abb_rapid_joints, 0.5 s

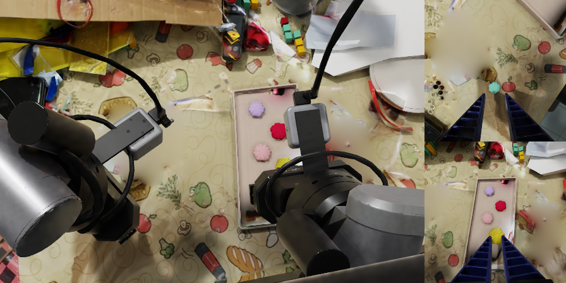R joints -27 -38 55 -134 -6 94 -16, 322 -107 49, 58 5 -81, -2 -100 -8, 17. L joints -35 42 -35 -115 52 89 92, 326 102 42, 11 -28 -95, -86 -51 5, 33. Camera 137 27 827, 30 -6 -95, -20 -98 0
T_ROB_R: MoveAbsJ [-27.4,-38.4,54.6,-134.0,-5.8,93.6,-15.7], vmax, fine, tool0;
T_ROB_R: g_MoveTo 17.0;
T_ROB_L: MoveAbsJ [-34.7,41.6,-35.4,-114.9,52.5,89.1,92.1], vmax, fine, tool0;
T_ROB_L: g_MoveTo 32.9;

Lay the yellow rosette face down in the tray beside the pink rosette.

T_ROB_R: MoveAbsJ [-28.4,-36.0,60.3,-132.6,1.8,96.8,-15.8], vmax, fine, tool0;
T_ROB_R: g_MoveTo 3.4;
T_ROB_L: MoveAbsJ [-37.3,40.0,-38.7,-115.3,48.7,92.4,89.6], vmax, fine, tool0;
T_ROB_L: g_MoveTo 33.9;
